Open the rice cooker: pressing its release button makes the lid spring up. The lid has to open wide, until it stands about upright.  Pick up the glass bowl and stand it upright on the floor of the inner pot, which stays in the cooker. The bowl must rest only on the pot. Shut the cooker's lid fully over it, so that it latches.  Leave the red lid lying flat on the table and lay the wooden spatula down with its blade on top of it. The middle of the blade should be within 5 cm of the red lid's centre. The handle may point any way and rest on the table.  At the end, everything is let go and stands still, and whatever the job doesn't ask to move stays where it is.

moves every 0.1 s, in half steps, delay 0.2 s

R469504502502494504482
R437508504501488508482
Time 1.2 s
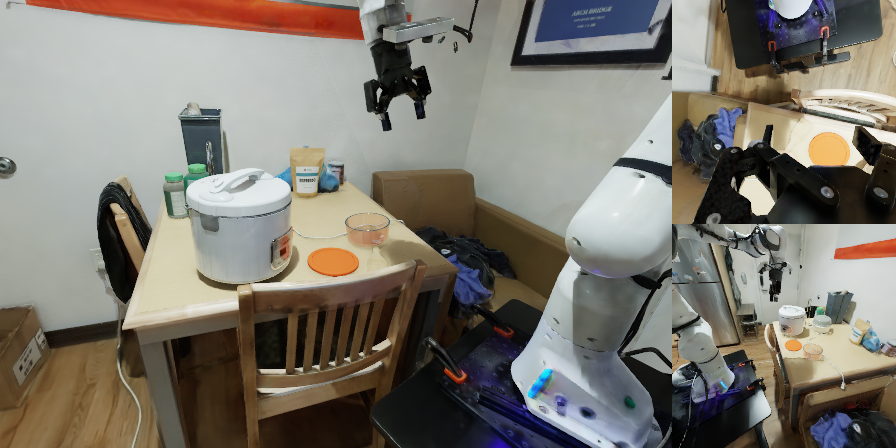C525 R541529432535593491416527453084e606467360

R384516508502476516472
R340520509501468522481
R309522513501462526478
R293522515501458528486
R286520519501456528475
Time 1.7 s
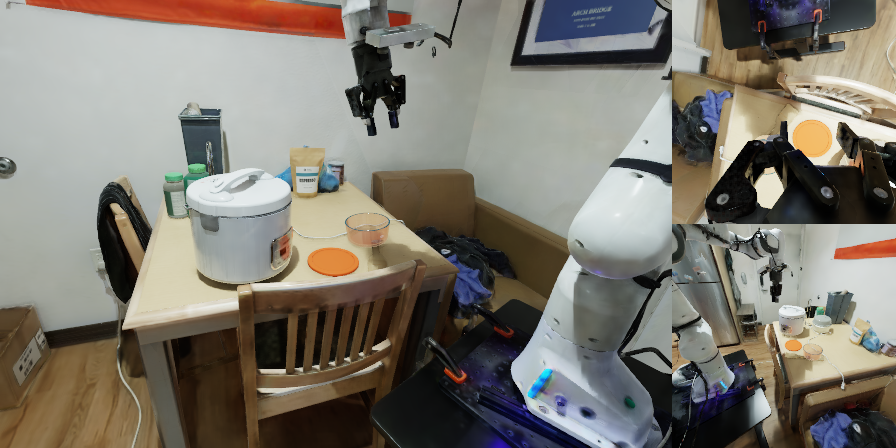C525 R527532432528596498419522445054e603467363

R284520520499456528483
R284520522499456528478
R284520524501456528487
R281520526503456529477
R281520528505454529485
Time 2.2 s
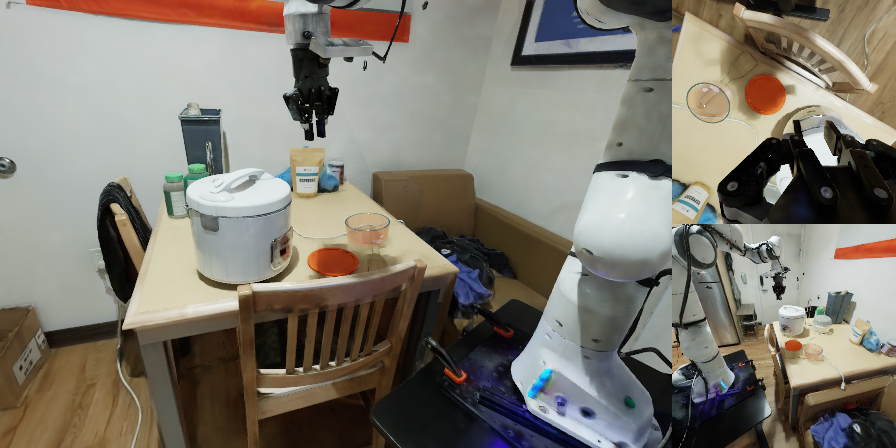C525 R489538434510599505433510426024e588472374

R291518529505456527485
R299518530505458525490
R335512528506466519500
R366508526504474517500
R411500523503482510500
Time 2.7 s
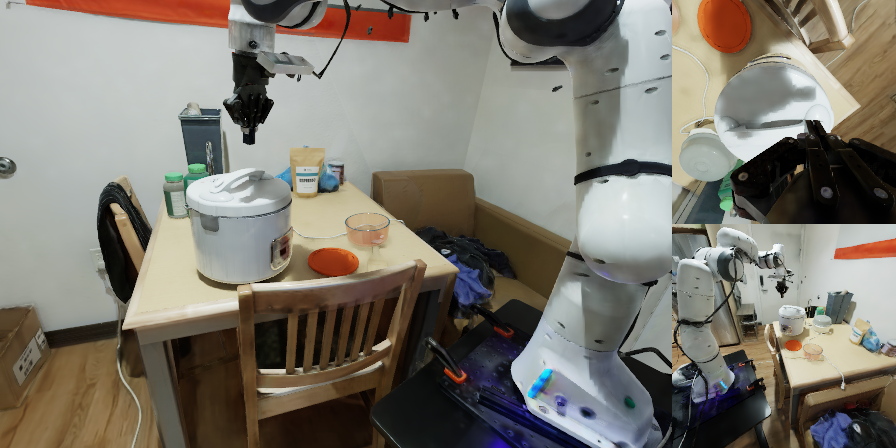C525 R453543435491599507453502412000e571482385

R445492520503488506500
R470488516503492504500
R484486512504494502500
R491488509504496500500
R493490507
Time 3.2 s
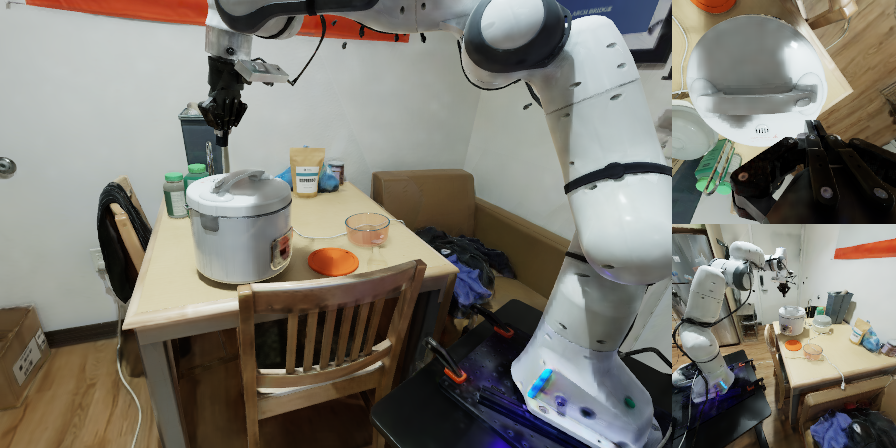C525 R440545438485599506460499408000e562491390

R495496505
hold
hold
hold
hold
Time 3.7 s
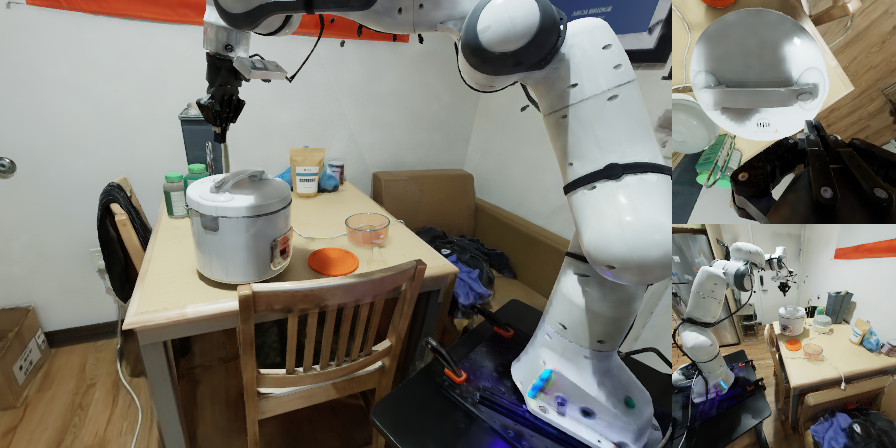C525 R439543439484598507461501408000e561492390

hold
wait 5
R500524498497498494500
R496552500495498489500
R490574501494498485500
R483586504494498483500
